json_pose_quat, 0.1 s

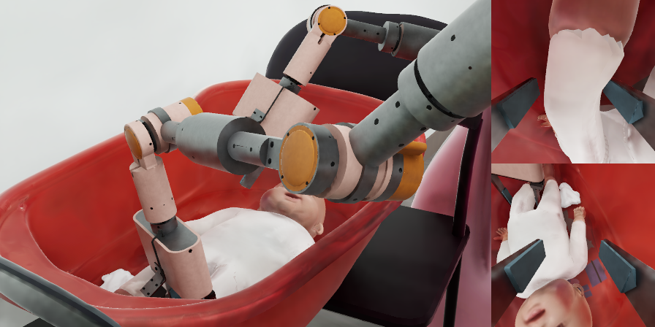R 605 -47 165, 34 48 -81, 89 -44 11, 62. L 558 168 25, -15 -15 -98, 87 -50 -5, 78. Camera 95 844 621, 44 -80 -40, -88 -48 0
{"right": {"position": [0.605, -0.047, 0.165], "rotation": [0.116, -0.798, -0.516, -0.289], "gripper": 0.062}, "left": {"position": [0.558, 0.168, 0.025], "rotation": [0.029, 0.859, 0.500, -0.101], "gripper": 0.078}}

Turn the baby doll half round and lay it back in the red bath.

{"right": {"position": [0.605, -0.047, 0.164], "rotation": [0.117, -0.798, -0.516, -0.289], "gripper": 0.061}, "left": {"position": [0.557, 0.166, 0.026], "rotation": [0.028, 0.860, 0.500, -0.101], "gripper": 0.071}}
